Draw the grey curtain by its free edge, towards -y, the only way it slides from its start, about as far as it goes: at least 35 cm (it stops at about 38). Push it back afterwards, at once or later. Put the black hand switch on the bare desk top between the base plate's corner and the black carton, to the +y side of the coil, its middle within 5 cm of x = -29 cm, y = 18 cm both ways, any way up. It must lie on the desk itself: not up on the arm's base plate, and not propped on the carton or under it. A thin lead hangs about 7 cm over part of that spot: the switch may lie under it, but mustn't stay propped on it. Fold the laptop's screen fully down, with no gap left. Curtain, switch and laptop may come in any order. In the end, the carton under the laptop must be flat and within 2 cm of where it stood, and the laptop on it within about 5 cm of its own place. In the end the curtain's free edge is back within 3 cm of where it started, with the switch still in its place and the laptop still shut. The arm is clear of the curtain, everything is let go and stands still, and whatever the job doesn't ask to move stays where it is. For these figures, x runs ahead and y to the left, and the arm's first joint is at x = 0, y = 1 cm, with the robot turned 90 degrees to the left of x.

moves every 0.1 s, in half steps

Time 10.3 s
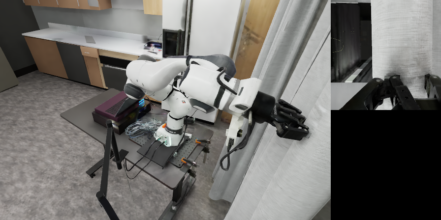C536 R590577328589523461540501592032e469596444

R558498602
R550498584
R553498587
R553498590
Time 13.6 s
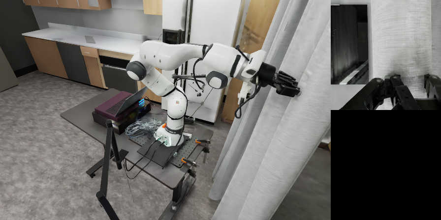C536 R613577373588524459542500591031e470585467

R497498500
R497498500500500500540
R497498500500500500540
R497498500500500500540
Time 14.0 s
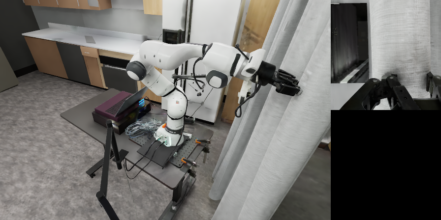C536 R613575374588523459542499591043e470585468

R497508497499500501537
R498520490499500504528
R498522490500500506518
R498522490500500506509
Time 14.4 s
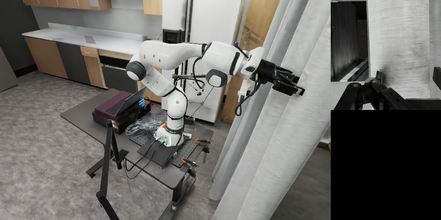C536 R613574374589522459542499591076e470586468

R500520492
R500516494
R500510497
R500504500
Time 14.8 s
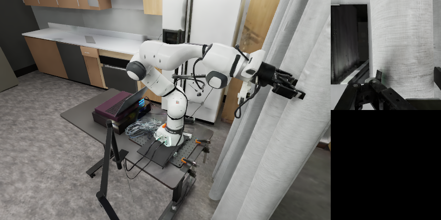C536 R613576373588524459542499591076e470585467

hold
hold
hold
R478498509500500500512
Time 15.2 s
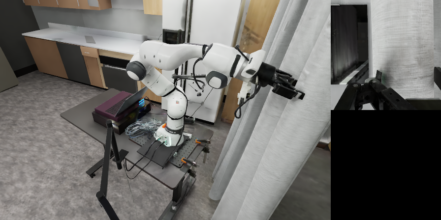C536 R613577373588525459542500591077e469586468

R457498520500500500512
R432496532499496501510
R414494549499494501500
R405492559499492501500
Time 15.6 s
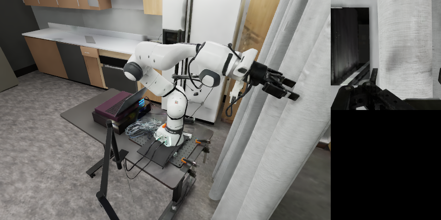C536 R604576374588526460542500591088e465589472

R426494554497492500500
R429496559496488502500
R432498565496484504500
R428496569496482507500
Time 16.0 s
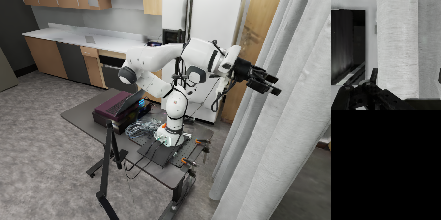C536 R593576381589528464537502593088e455597477

R441494557496486504500
R449494567495484506500
R458498581493480510500
R460500594492478514500
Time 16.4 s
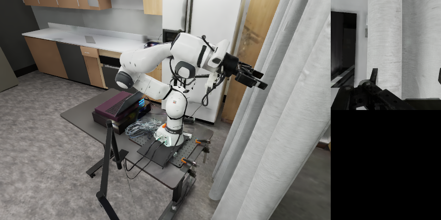C536 R586575390590532472528505596088e449604481

R470498603491476516500
R479496606491476516500
R490496605491476516500
R496496575492482512500
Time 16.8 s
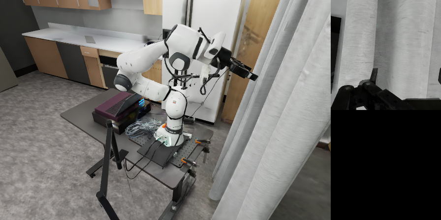C536 R583576405590540482515511598088e445610483

R502496575492482512500
R506496579492480512500
R509494593492478514500
R509490576493482510500
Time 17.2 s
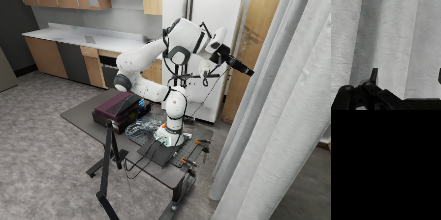C536 R583577416588547488505516598088e444611484

R506488579493480510500
R506490585492478512500
R505490597491474513500
R504486578495480509500
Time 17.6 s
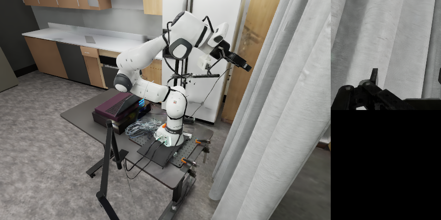C536 R583578428584553493495521598088e444612484

R502488581495480509500
R496492586493478510500
R495494599492476512500
R496490578495480509500
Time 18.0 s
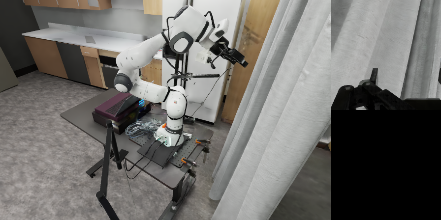C536 R583579439580560497484525596088e444613483

R492490580493480507500
R486494585492480512500
R483496598491476513500
R486492580492482509500
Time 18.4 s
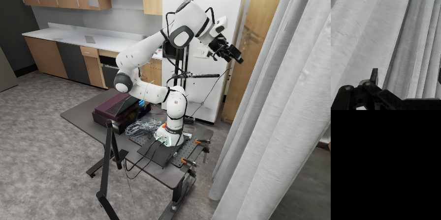C536 R581581450575566501474529592088e443613483

R482494579492480509500
R476498582490480510500
R471502593488476513500
R479496576490482507500
